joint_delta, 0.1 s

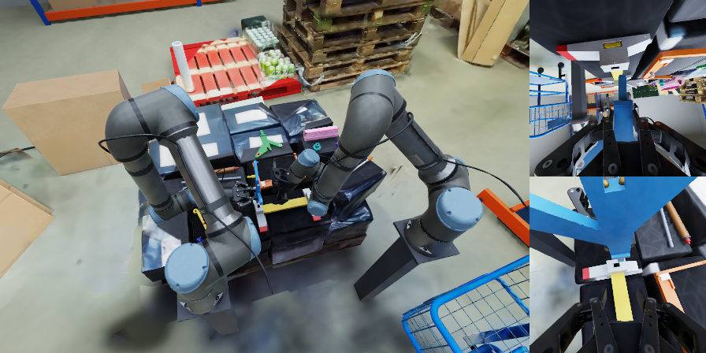R joints -31 -141 -119 15 99 -21, 386 64 105, 9 44 -89, 99 -16 2, 61. L joints -69 -142 -131 -52 26 -27, 393 149 146, 0 -96 -28, 100 -3 9, 37. Camera -264 245 1146, 59 -12 -79, -22 -98 -1

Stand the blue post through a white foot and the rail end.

L503491495506491485463
